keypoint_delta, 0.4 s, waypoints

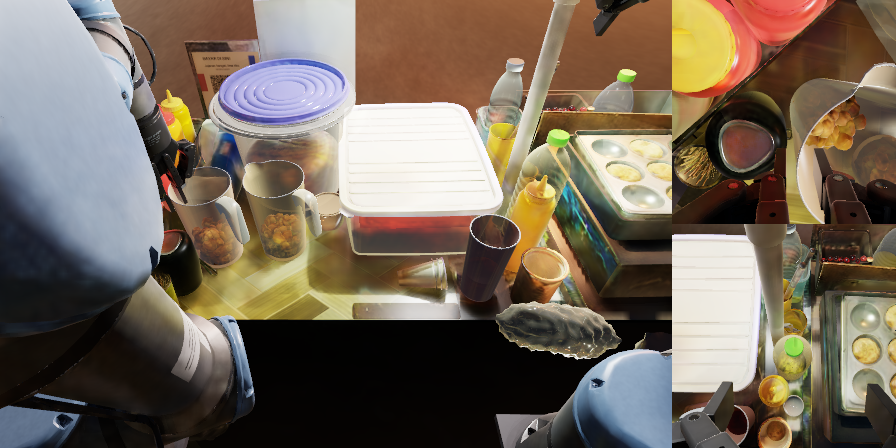R 354 197 529, 0 87 49, 100 0 -1, 88. L -288 457 541, 5 100 5, 66 -7 74, 20. Camera 628, -2 69 72, 100 3 0

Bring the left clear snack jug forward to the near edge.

L500508500487502485513499515
